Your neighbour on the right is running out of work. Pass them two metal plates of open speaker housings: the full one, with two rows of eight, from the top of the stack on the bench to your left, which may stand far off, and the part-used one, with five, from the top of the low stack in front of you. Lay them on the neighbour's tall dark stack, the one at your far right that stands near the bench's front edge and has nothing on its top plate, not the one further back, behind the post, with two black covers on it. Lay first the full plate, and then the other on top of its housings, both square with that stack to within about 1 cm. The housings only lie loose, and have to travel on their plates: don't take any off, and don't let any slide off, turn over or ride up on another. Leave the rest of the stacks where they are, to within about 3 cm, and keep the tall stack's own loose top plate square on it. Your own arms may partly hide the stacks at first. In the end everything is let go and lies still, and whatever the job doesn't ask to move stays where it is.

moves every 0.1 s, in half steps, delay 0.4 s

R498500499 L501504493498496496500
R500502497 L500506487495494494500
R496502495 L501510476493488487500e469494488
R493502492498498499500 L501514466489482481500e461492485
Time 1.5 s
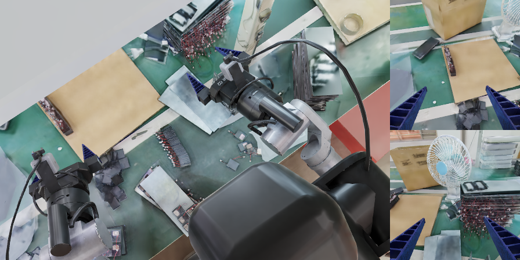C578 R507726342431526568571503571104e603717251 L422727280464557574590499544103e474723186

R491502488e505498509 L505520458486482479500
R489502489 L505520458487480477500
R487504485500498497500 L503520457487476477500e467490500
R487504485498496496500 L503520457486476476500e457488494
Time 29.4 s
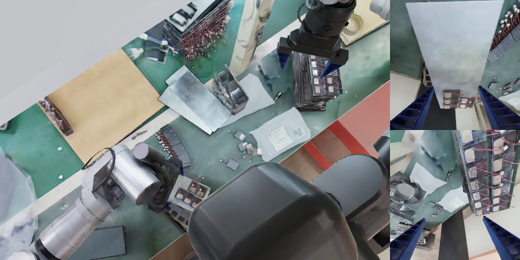C578 R572730334494597475597500478102e614643308 L491758261524597497537494593079e430687215

R459500461499512502500 L504484524501478498500
R453500469502512501500 L503484522500478500500
R441500469502516501500 L503482528498472499500
R447500471499510502500 L502484527498478499500
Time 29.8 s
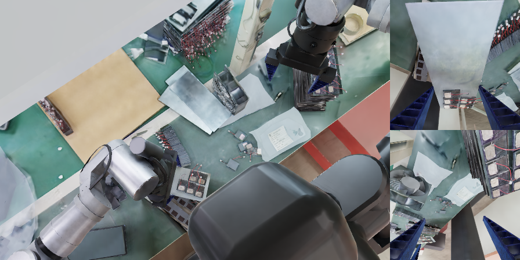C578 R564730324492597476594499465102e616640306 L491754267525597500518495598079e431687216

R447500477500510500500 L500486526500478500500
R436500478502514501500 L501482528500472500500
R442498477500510503500 L502484524500478500500
R444500477500510503500 L503484525498478499500e510508510
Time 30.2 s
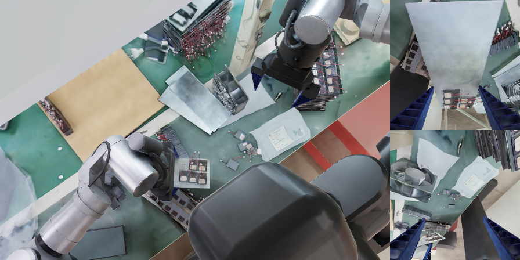C578 R554730317489597476589499455102e615641307 L491751271526597504499496600079e431687217

R437500476502514501500 L501484528498472499500e511508511
R443500479502512501500 L502486524498476499500
R443500479502510501500 L500486523498476499500
R438500475500514500500 L502482530500472500500
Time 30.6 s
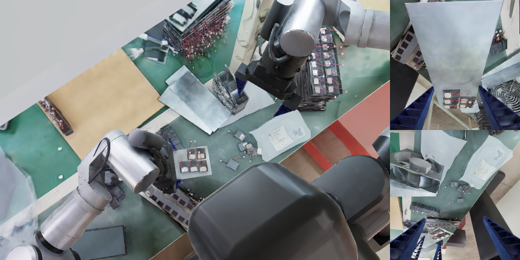C578 R544730313487597477585499447102e612643309 L492748276525597507484497599079e432686219

R444500477499510502500e471530518 L500484526500478500500
R446500478500510503500e466532517 L502484524500480500500
R438500475500516500500 L500484526498476499500
R446500475500512500500 L503486522500480500500
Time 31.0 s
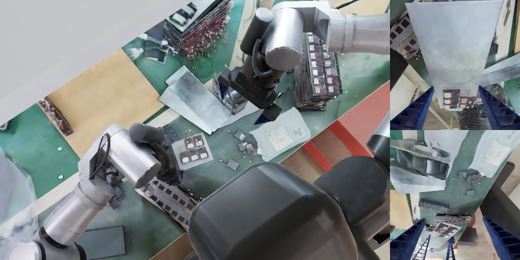C578 R530730308484597480577499436102e606648314 L492744282524597511462499592079e434687222

R444500477502510501500 L501492516500486500500
R438502475500514500500 L501494511500490500500
R447500477500510500500 L500496510500492500500e497486508
R456512481502508501500 L501498506e496486505
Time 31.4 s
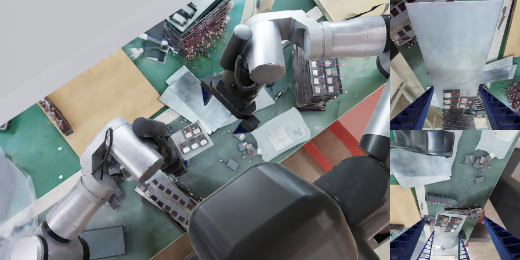C578 R519730304482597481570499429102e600653317 L492741286522597513448500586079e435686224

R459520481500506500500
R465518480500504500500
R471514488500504500500
R483510492
